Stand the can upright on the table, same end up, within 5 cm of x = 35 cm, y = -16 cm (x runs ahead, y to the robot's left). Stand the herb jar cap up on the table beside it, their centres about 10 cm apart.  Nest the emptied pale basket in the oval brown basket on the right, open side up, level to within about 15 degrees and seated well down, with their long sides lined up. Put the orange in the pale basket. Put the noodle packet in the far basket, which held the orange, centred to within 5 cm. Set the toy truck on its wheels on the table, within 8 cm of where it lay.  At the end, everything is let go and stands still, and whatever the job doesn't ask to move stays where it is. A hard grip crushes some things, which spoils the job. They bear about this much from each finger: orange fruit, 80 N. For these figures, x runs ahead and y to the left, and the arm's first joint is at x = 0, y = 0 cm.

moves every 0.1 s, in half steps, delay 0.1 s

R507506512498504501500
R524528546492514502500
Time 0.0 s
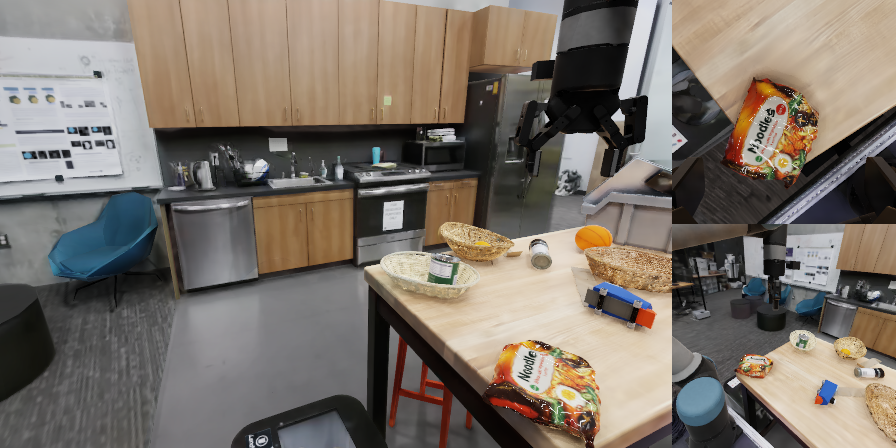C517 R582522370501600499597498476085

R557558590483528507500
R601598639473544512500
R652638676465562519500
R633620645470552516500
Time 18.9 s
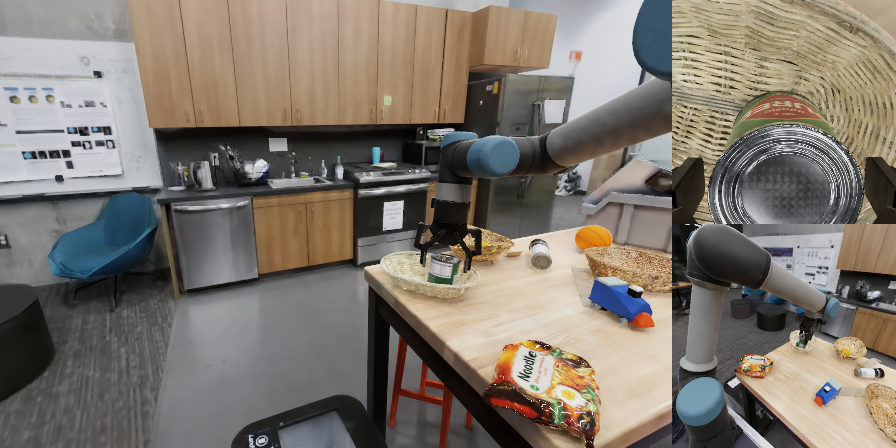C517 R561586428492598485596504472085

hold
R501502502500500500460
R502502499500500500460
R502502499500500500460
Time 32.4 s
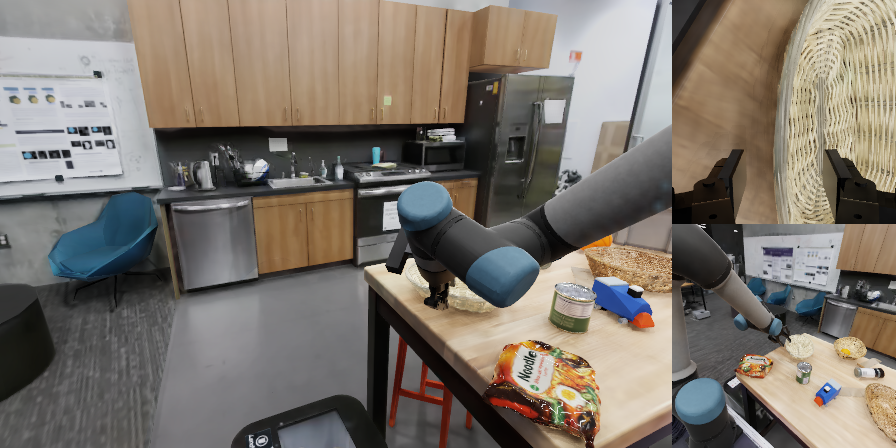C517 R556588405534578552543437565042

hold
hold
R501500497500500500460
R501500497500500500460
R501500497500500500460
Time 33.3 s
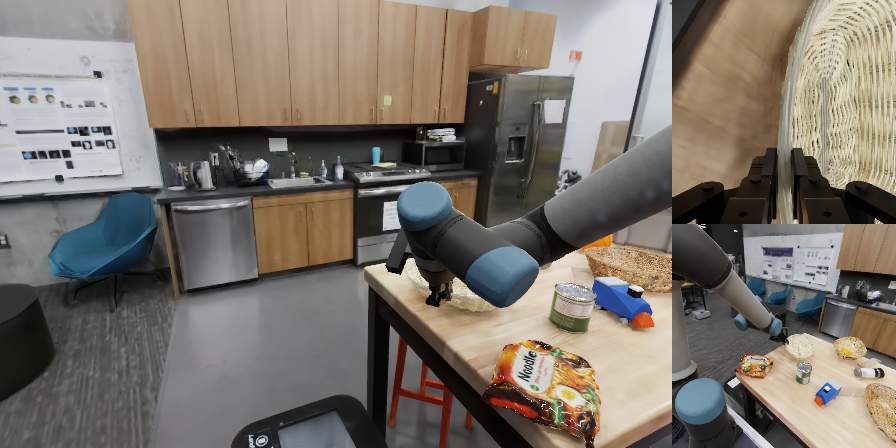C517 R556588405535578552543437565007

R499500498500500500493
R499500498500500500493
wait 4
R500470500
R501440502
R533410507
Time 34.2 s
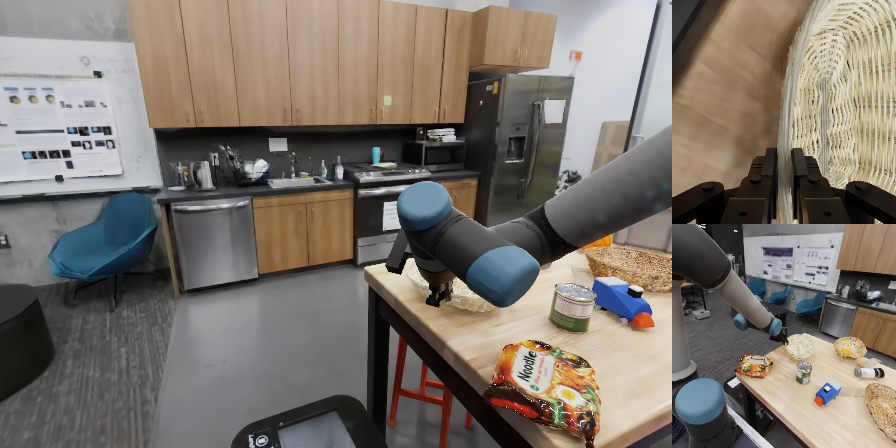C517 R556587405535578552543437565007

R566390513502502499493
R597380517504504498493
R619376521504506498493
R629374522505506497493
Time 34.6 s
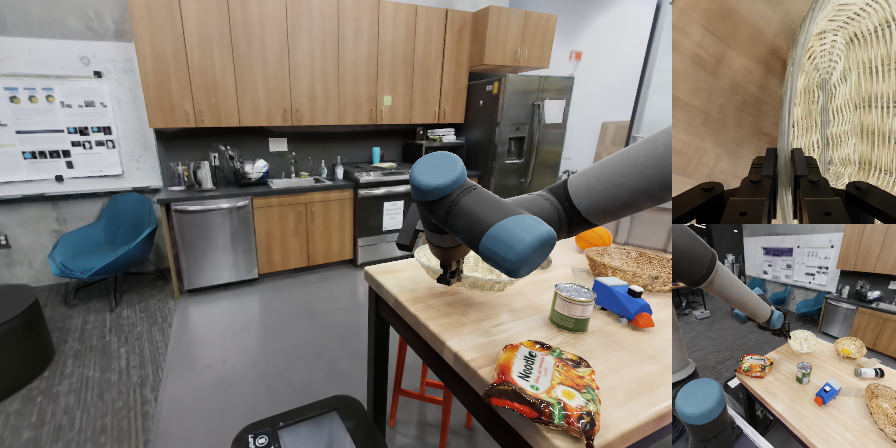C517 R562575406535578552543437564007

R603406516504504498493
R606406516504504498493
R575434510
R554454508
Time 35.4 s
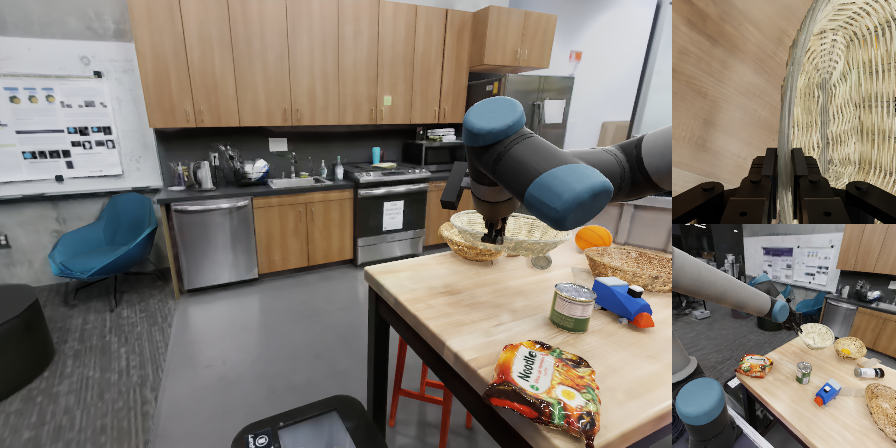C517 R580558408538576553544435562007

R502496504
hold
hold
hold
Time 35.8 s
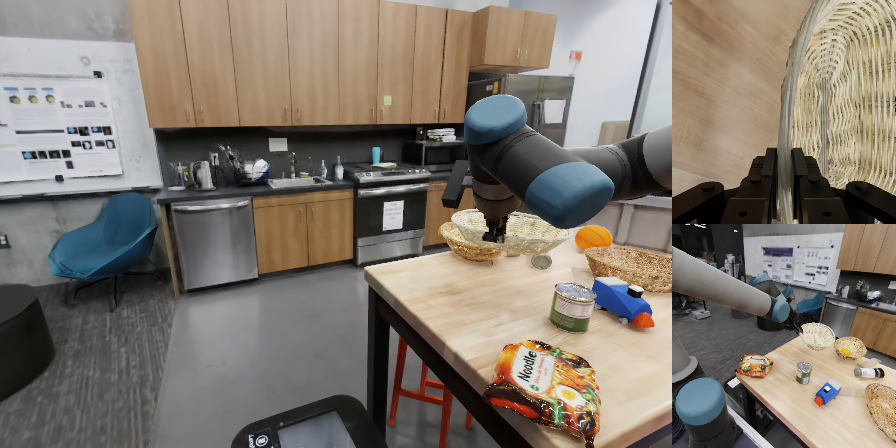C517 R581557409538576553544435562007

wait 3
R506504503
R526512516496502502493
R558520533495502503493
R598532552491504505493
R638542569489504506493
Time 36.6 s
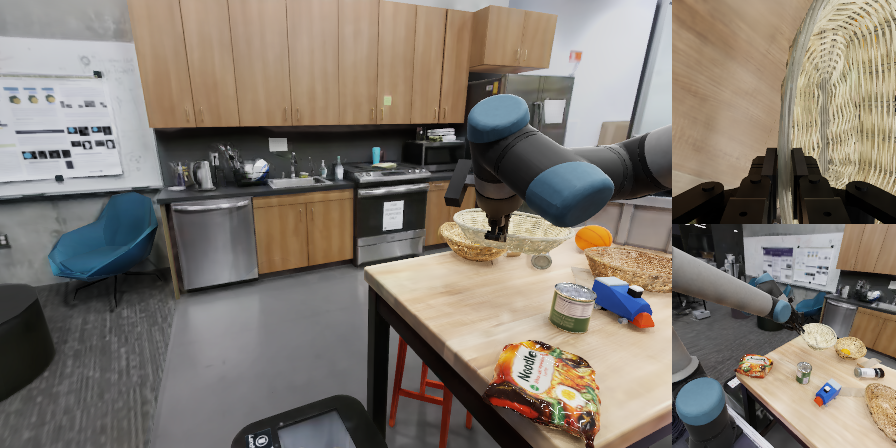C517 R583558411537577552545436562007

R680548579490504507493
R716552583490502507493
R749552577495500507493
R699540556496500505493
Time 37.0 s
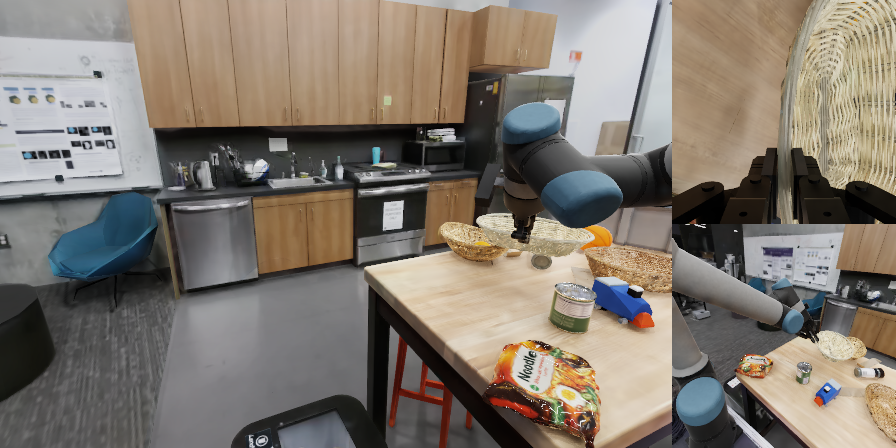C517 R603563420536580549548440564007

R715536543499500503493
R728532529503500501493
R751530517505498497493
R701524507
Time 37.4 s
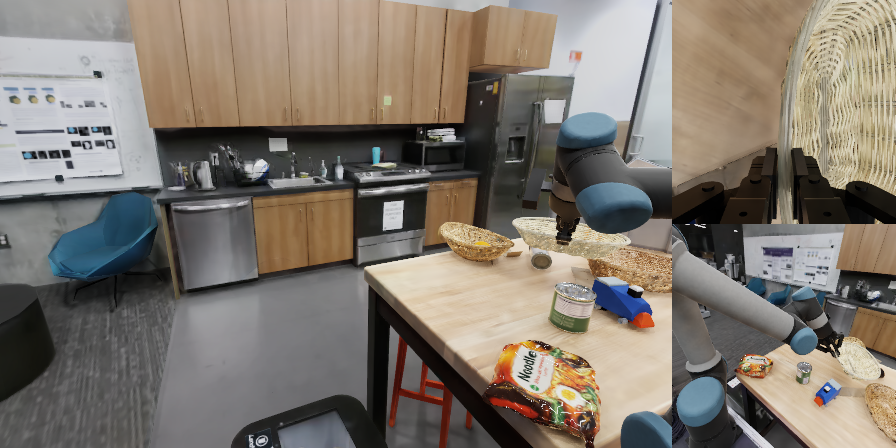C517 R630567427535580548549441564007

R703520495506498494493
R695516480506498494493
R691514472507498492493
R671510468507498492493
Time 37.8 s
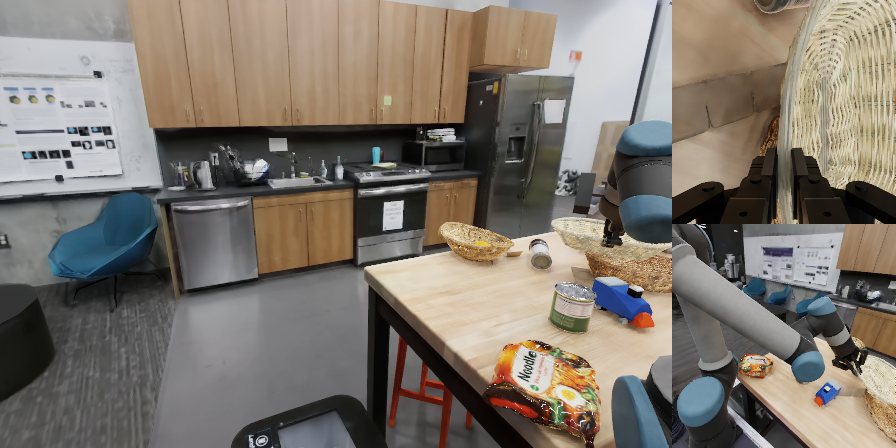C517 R655569427536578551547438563007

R632508471505498493493
R588508478502500495493
R551506485
R525506491
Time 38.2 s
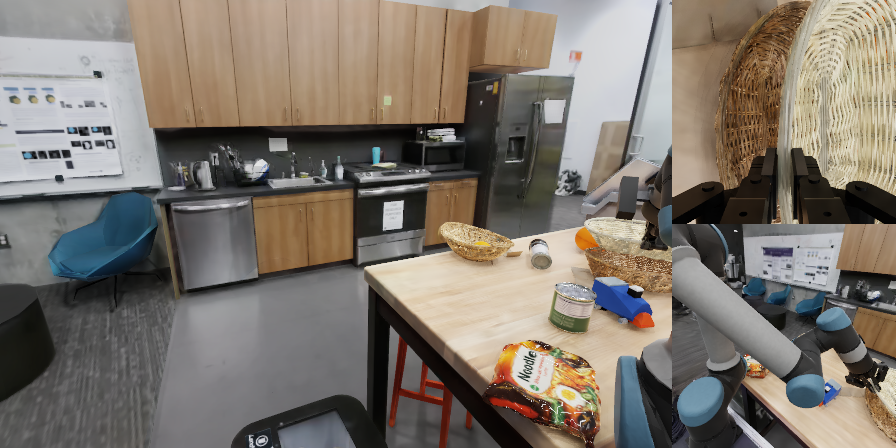C517 R672569424538576553545435561007

R511506494
R505506497
R504506498
R502506499
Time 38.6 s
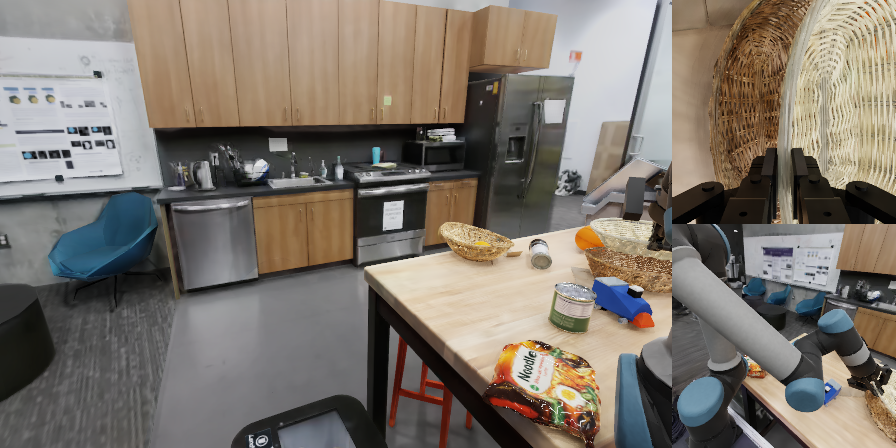C517 R674569423538576553545435561007

R499504498
hold
hold
hold
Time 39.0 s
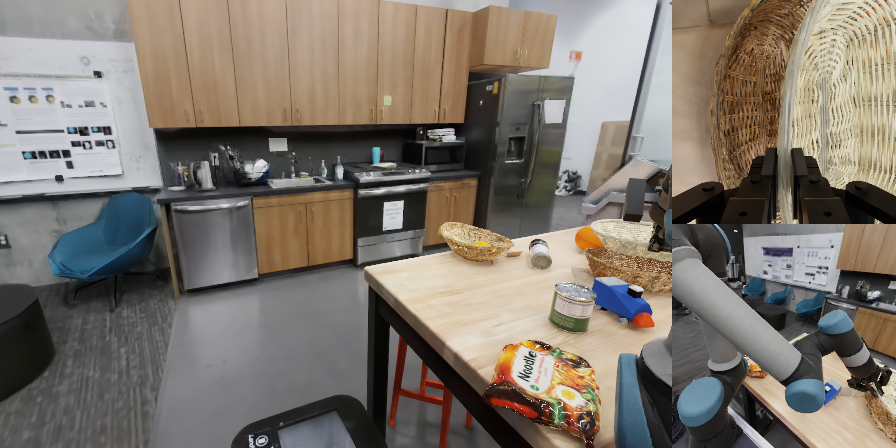C517 R675570423538576552545435562007

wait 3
R500510500
R500522500
R500534500
R498544501502498499493
R498548501
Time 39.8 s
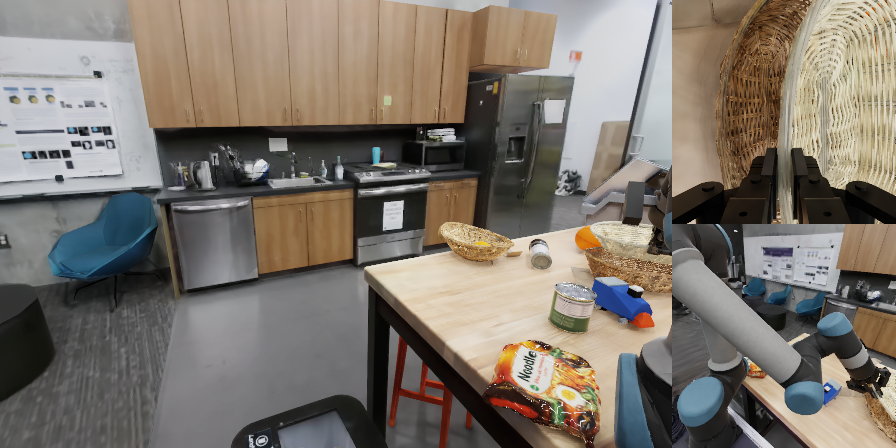C517 R675572423538576553545435562007

R498550501
R500548500
R500536500501500502514
R502524499501500502506
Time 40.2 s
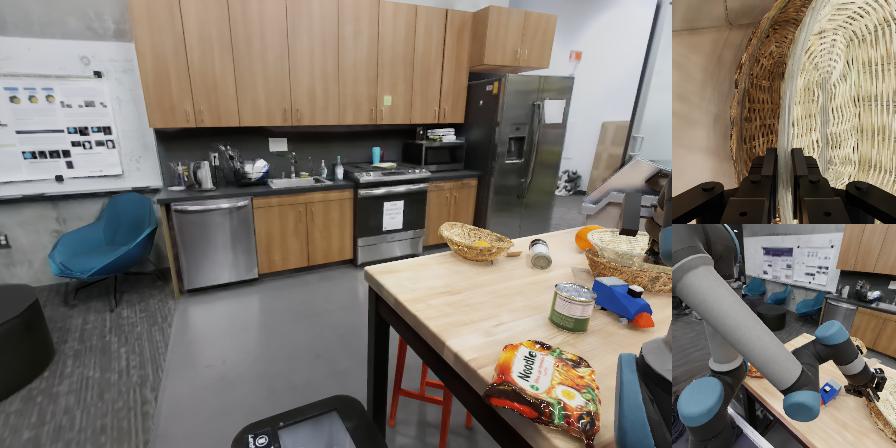C517 R674577423538575553544434561007

R503514501501500502506
R503508501500500500506
R503506501
R502504499
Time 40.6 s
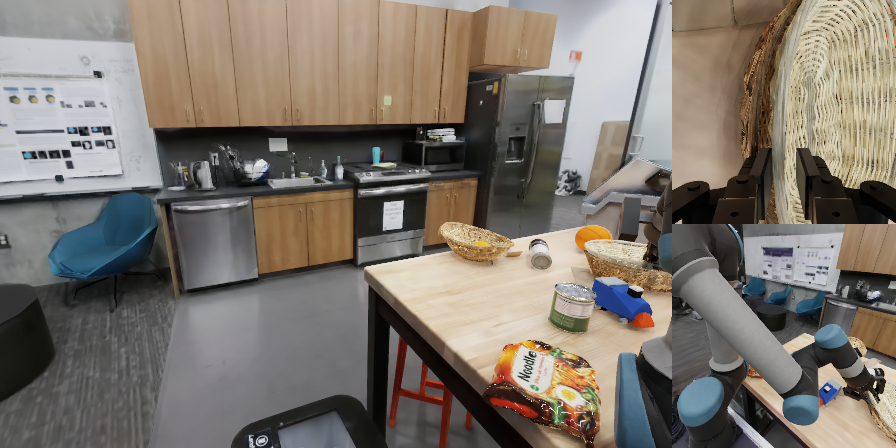C517 R674579423538575554544434561015

hold
hold
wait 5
R500492500500500500510
R500486500500500500510
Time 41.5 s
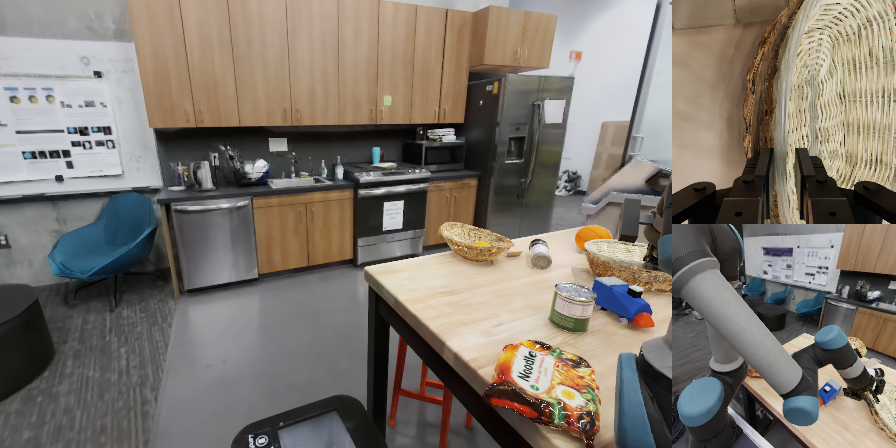C517 R674580423538575553544434561013

R483452477500500500510
R467418454500500500510
R442394476494512510540
R422380507488524520540
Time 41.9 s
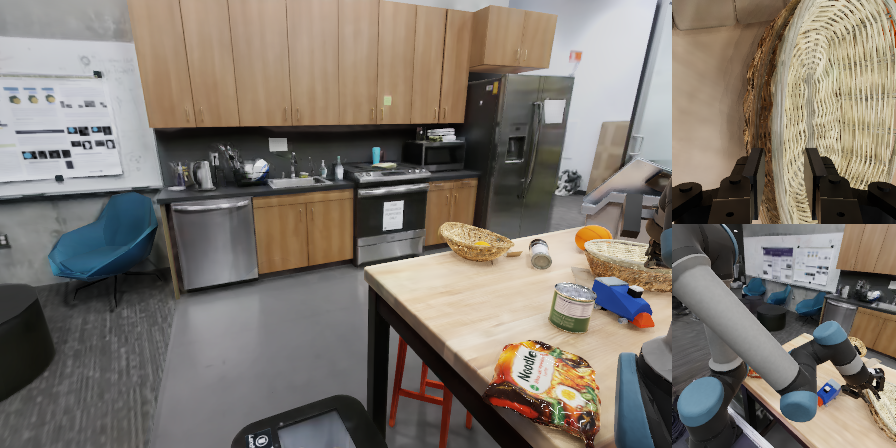C517 R673576421538576553544435562023

R433406519490524519540
R450430522492518515540
R469456514496512509539
R482474509497506504524
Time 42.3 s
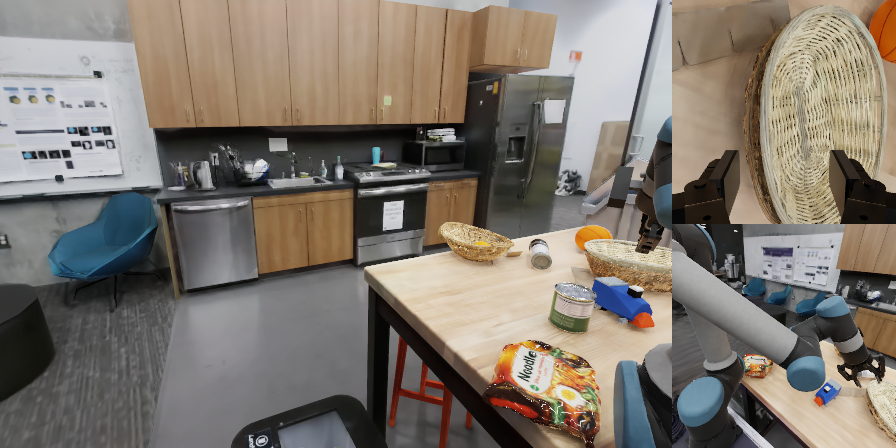C517 R666565422536581546554441560056

R489484506501502502510
R493488504500500500509
R495492503
R498494501
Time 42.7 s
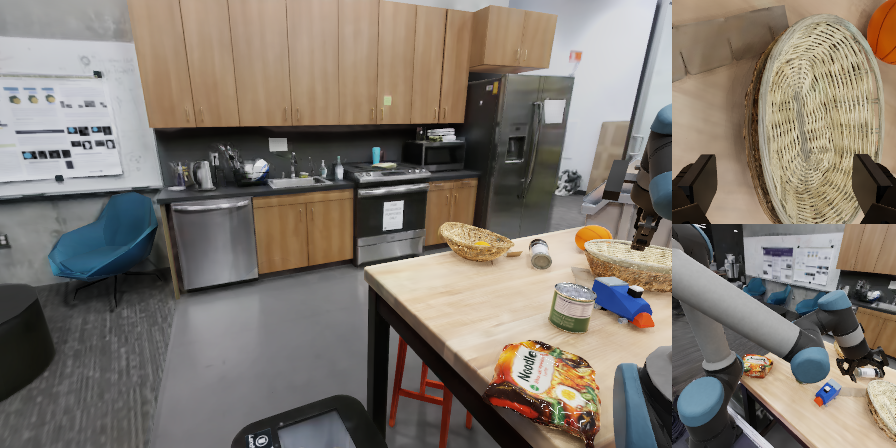C517 R664563422536582545556443560072

hold
hold
hold
hold
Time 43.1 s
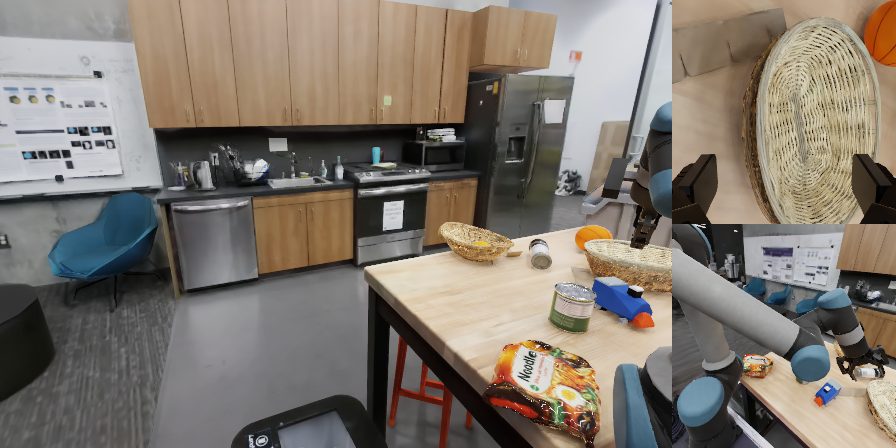C517 R664562423536582545556442560072

hold
R500502504501502502500
R492504520499504507500
R481506542499508514500
R467508570497514524500
R449510597494520535500
R430514621490526541500
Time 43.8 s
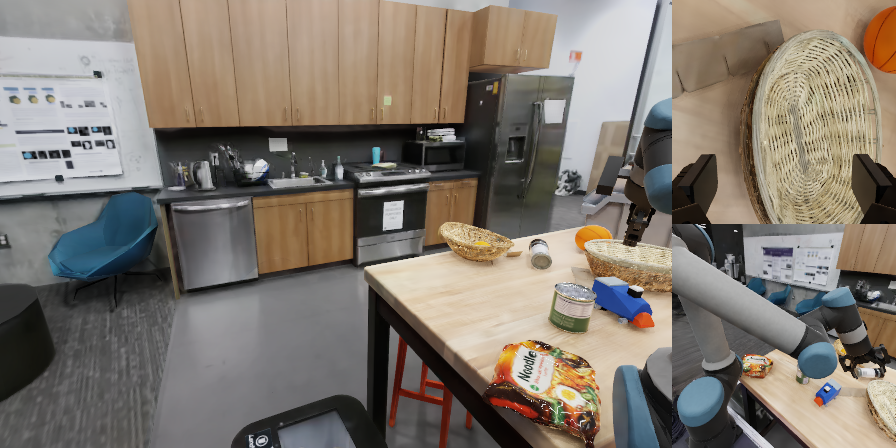C517 R662562427533583544560445558072

R408520639487532548500
R387526650481538551500
R367532654477542551500
R348540653473546548500
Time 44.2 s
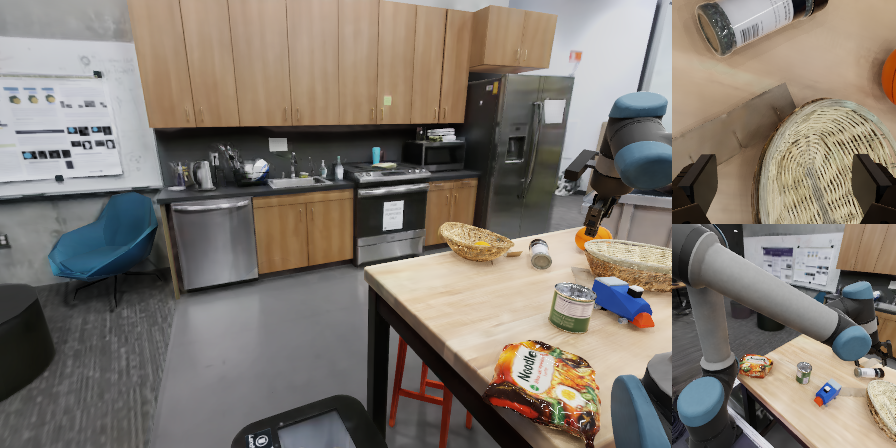C517 R653564443522590537576461552072

R332544645469548544500
R321550633466550538500
R317552617463548533500
R319554598463546529500
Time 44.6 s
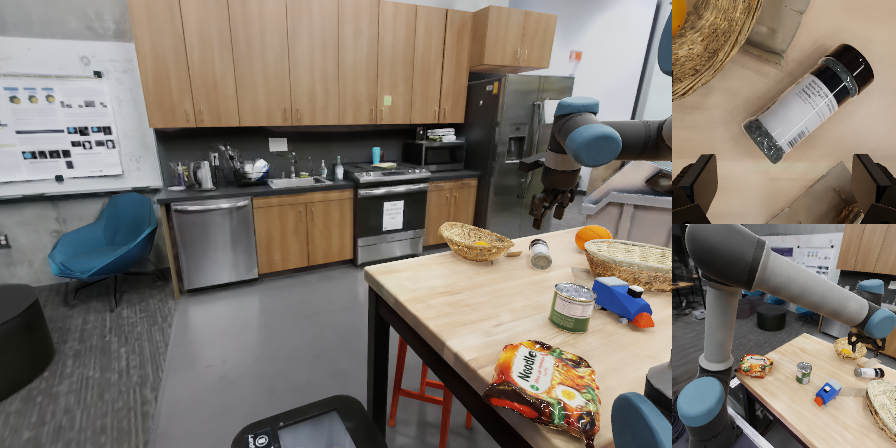C517 R634568461510597523590482539072

R329552579464544521500
R345548562468538517500
R370542546472532510500
R403532531479524507500
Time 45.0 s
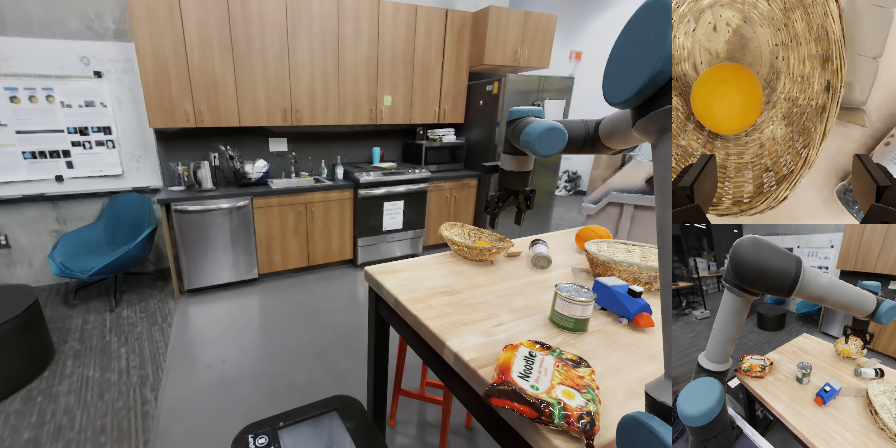C517 R614574471502600508597496523072

R437524518486516503500
R462516509492508502500
R480512504496504500500
R488508502
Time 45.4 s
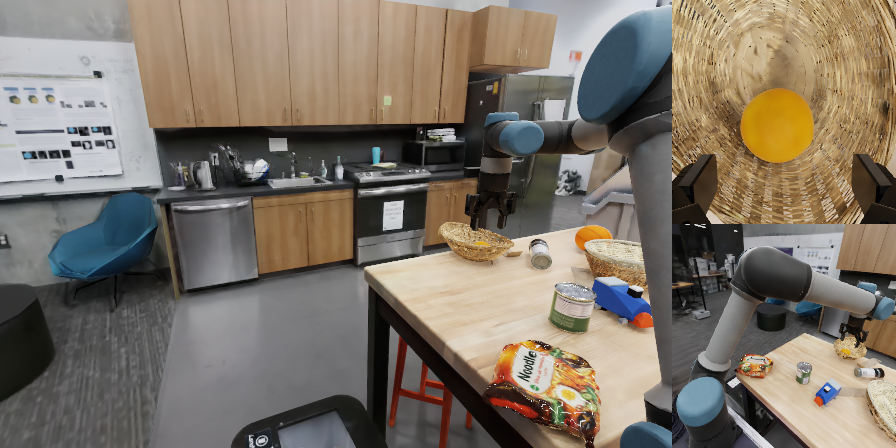C517 R605576474500600501599499516072

R492508502
R496506500
R496506500
R497504499
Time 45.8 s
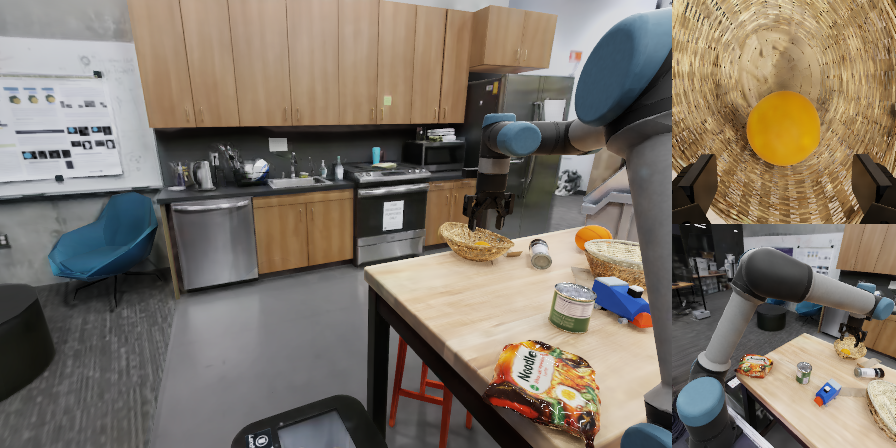C517 R604577474500600500599500515072

hold
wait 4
R502534504
R502600508
R501634506
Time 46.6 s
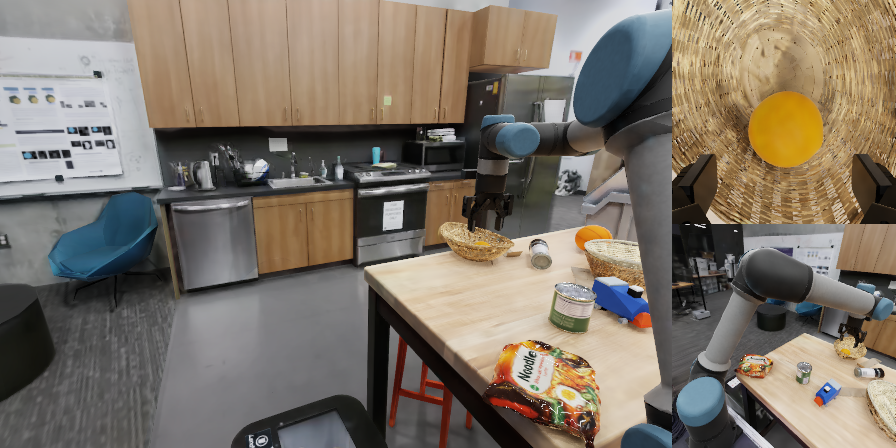C517 R604578474501600500599499515072

R502620504
R501588502
R502552499
R502528499
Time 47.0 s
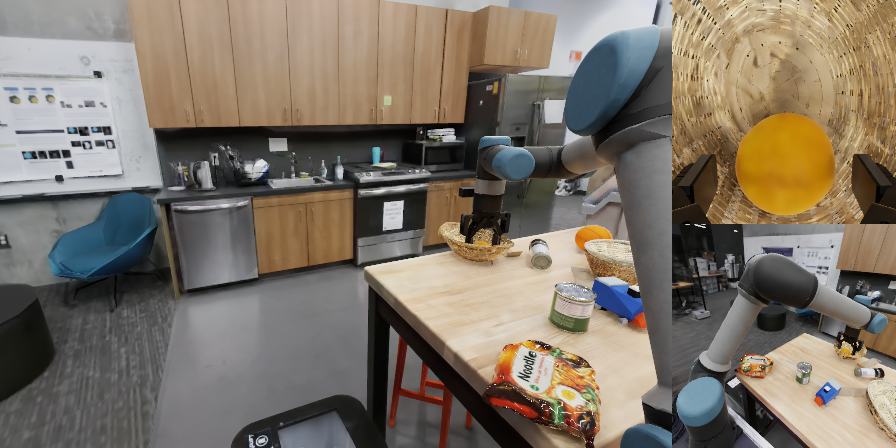C517 R604592475501600500599499515072

R502514499
R502508499
R502504499
hold
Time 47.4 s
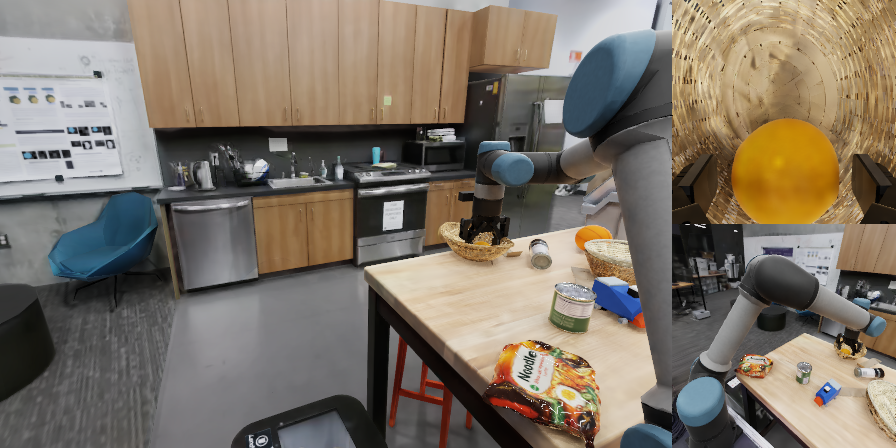C517 R604594475501600500599499515072

hold
hold
hold
R500498500500500500460
R500498500500500500460
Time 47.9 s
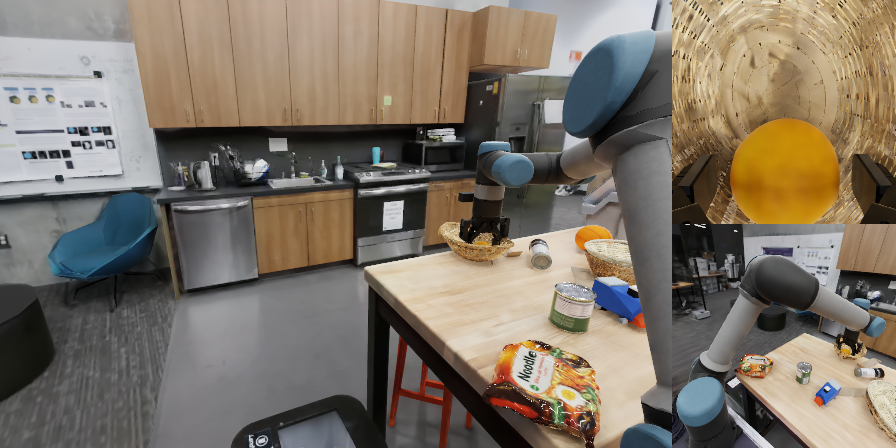C517 R604594475501600500599499515072

R500498500500500500460
hold
R500498500500500500460
R500498500500500500460
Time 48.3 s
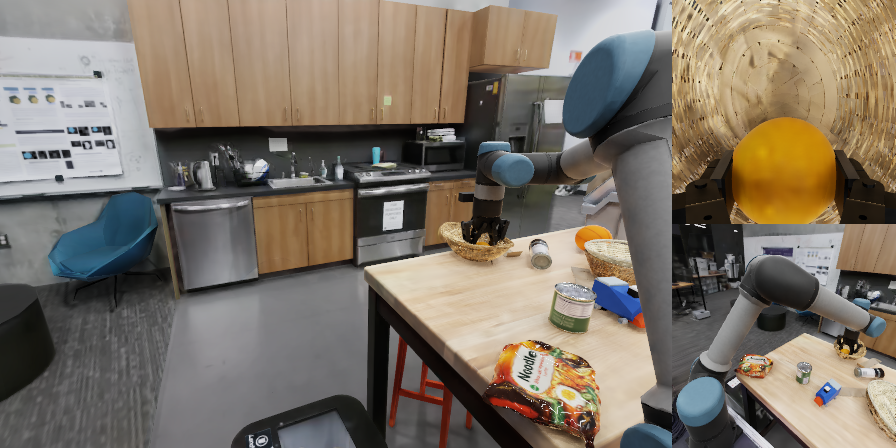C517 R604594475500600500599500515047

R500498500500500500460
R500500500500500500460
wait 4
R500468500
R500438500
R500410500
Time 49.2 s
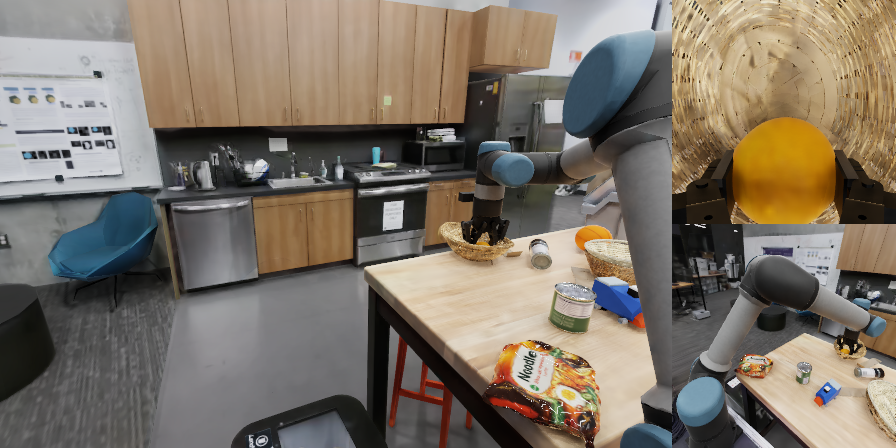C517 R604594475500600500599500515047

R500388500
R520366494503504501490
R537350485503508501490
R556338477503510501490
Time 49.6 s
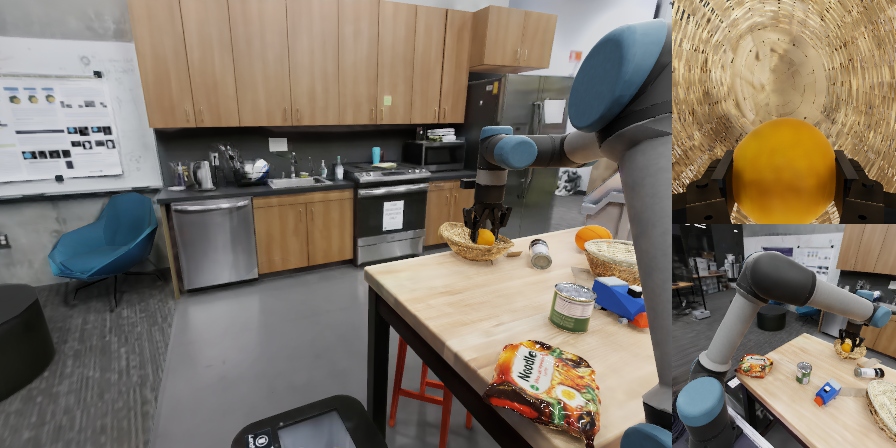C517 R604583475500600499599500515047

R568332471503512501490
R556368477502510499490
R559366475502510499490
R561362474502510499490
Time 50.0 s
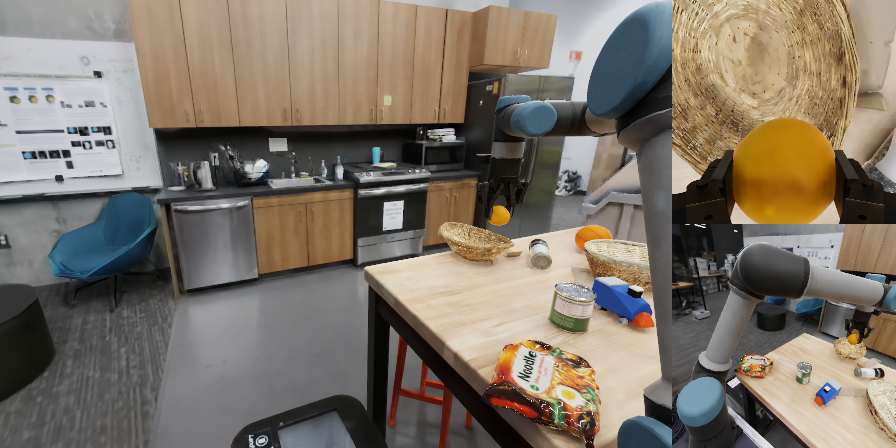C517 R611565472500600499599500511047

R548390479502508499490
R535418484502506499490
R519448490
R511468494
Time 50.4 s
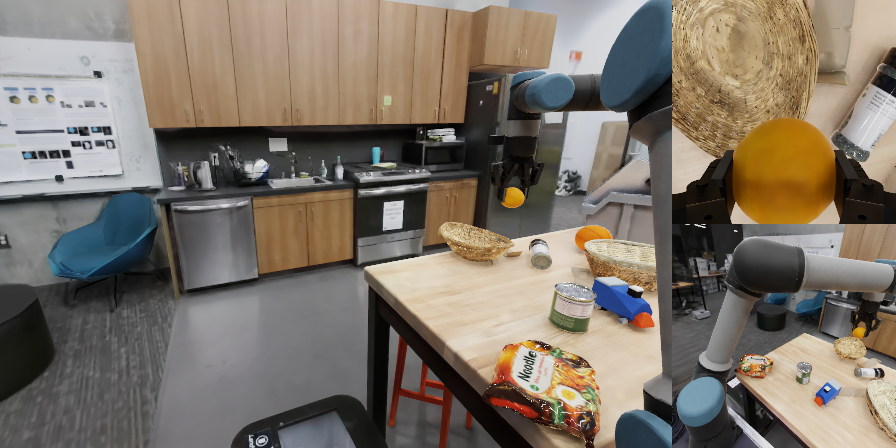C517 R617553469500600499600500507047

R505480497
R502484499
R500488500
R500492500
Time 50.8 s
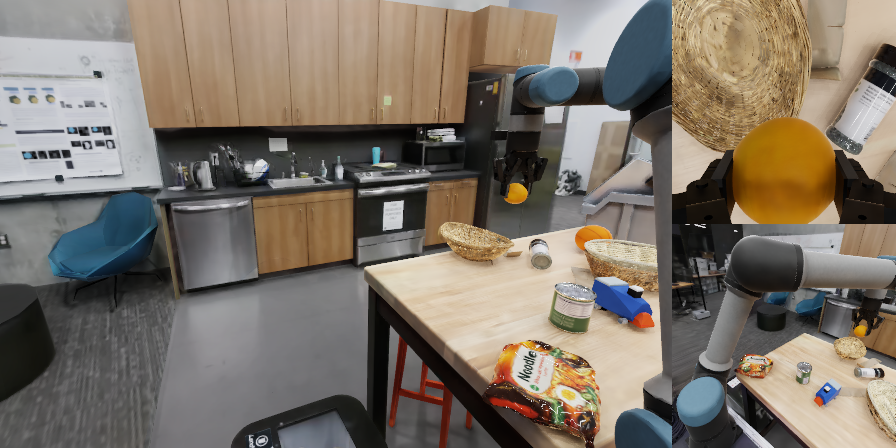C517 R618550469500600499600500507047

hold
hold
hold
hold
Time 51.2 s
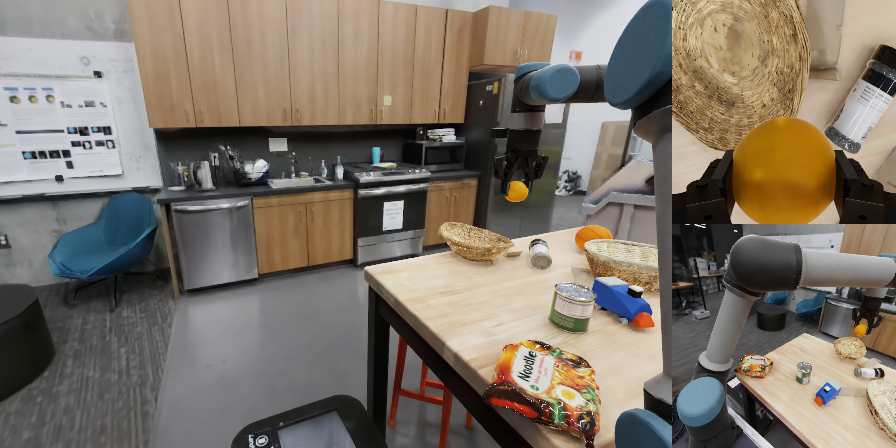C517 R618549469501600500600499506047

R498504501
R498504501
R498504501
R500504500
R500504500
R500504500
R500504500
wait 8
R534514496
R621552481
R733602449
R718594450
R789626404
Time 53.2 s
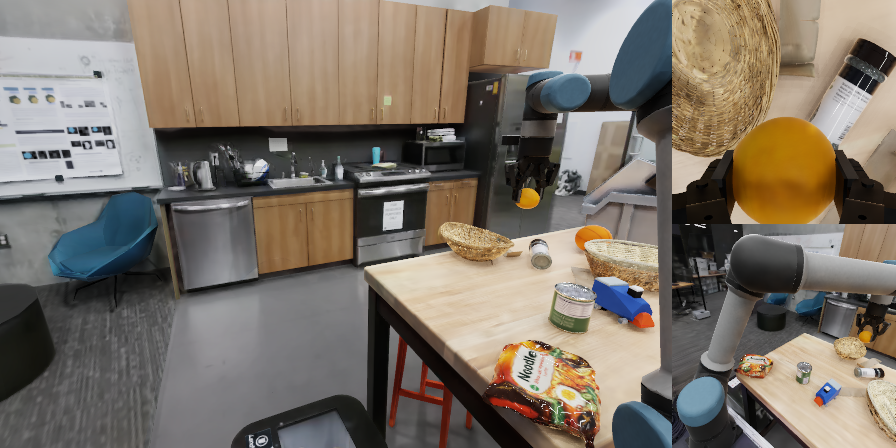C517 R630556467500600499600500507047

R721596417
R759618374
R693588398
R703596370
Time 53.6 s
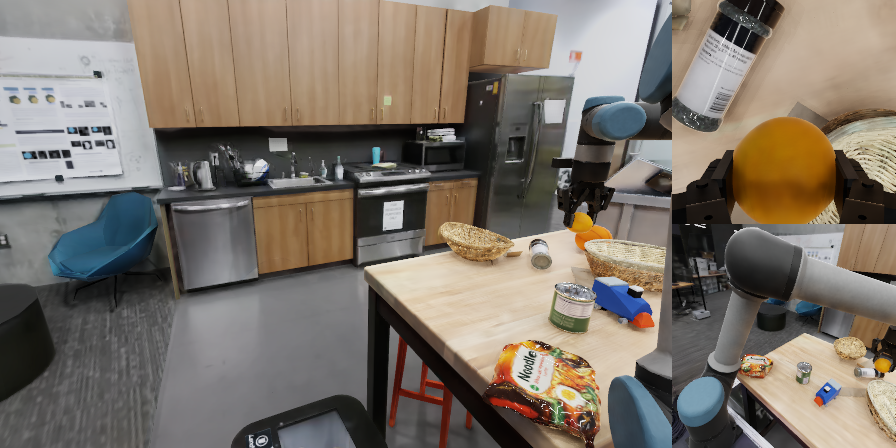C517 R661570456500600499600500507047

R669582379
R626558404
R581536435
R544516463
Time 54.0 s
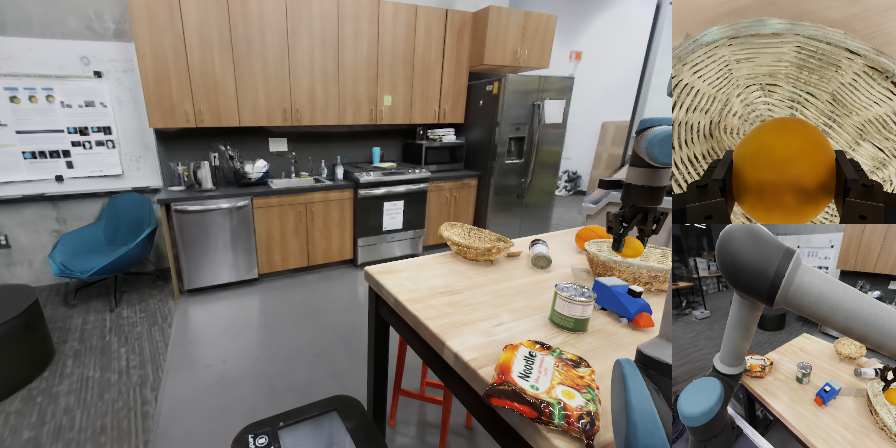C517 R681581443500600499600500507047

R523502483
R511496492
R505492497
R504492500
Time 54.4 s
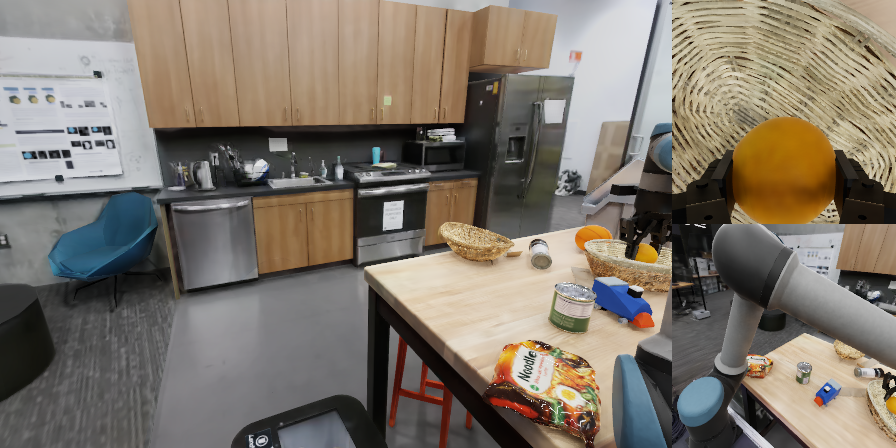C517 R685583439500600499600500507047

R501494502
R501496502
hold
hold
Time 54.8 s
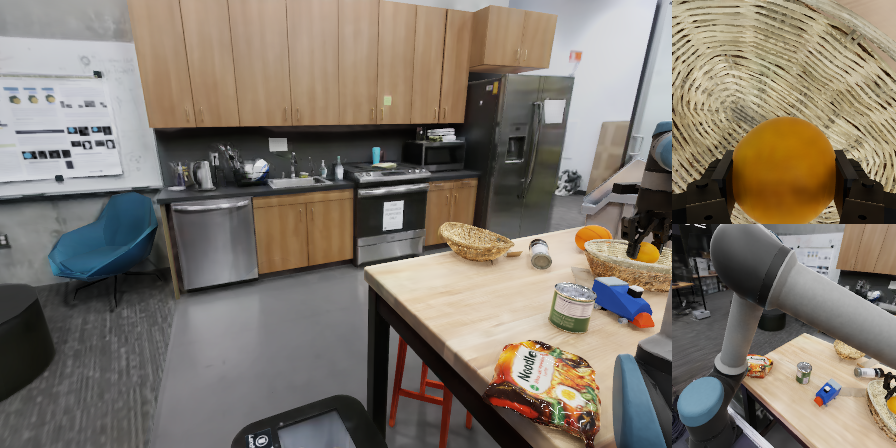C517 R686582439501600500600499506047

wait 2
R498512501
R498524501
R498530501
R498528501500500500521
R496524500500500500521
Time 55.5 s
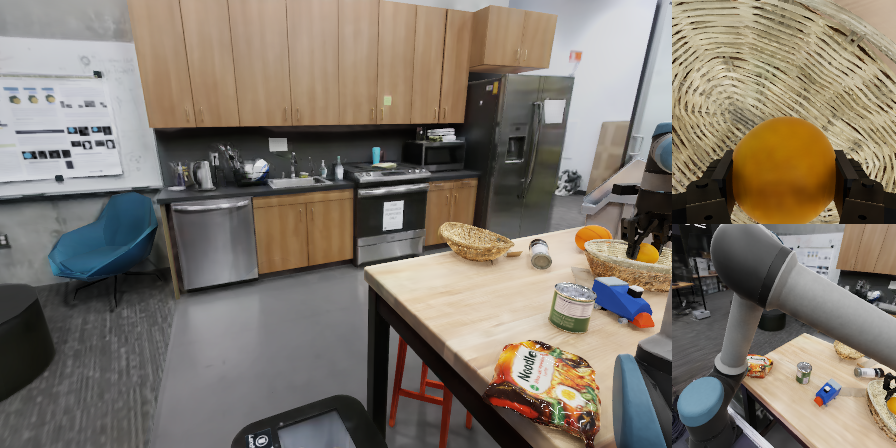C517 R686583439501600500600499506047

R496518500498500501521
R496514500498500501521
R496512500498500501520
R497510499498500501505
